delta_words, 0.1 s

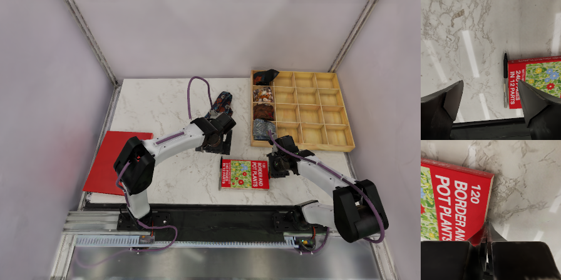R 226 935 354, -23 93 29, 97 21 11, 0. L -10 857 437, 6 92 40, 99 0 -15, 84. Camera 955, -2 87 49, 100 3 0

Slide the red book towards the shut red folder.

R left 26 up 1 away 12 tipaway 2 cw 3 tipright 1 L tipaway 0 open 1
